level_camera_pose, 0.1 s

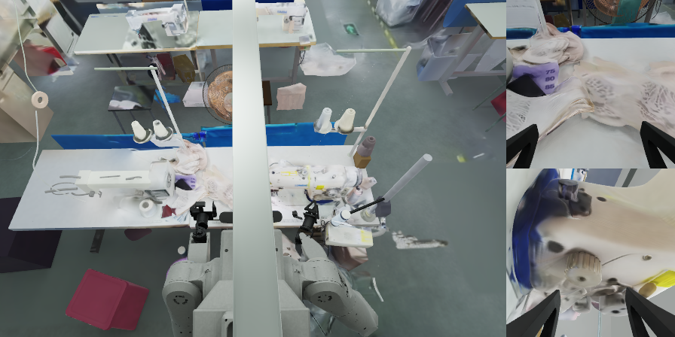R 330 1385 579, 40 -5 91, -31 -95 8, 58. L -278 1337 567, -4 34 94, 100 2 3, 89. Camera 1471, -1 86 51, 100 1 0
R583846395540495591469405508058 L430834392496534594600502503089

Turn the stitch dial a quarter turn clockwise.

R583848394541496591468406510059 L431834392496534594600502503089
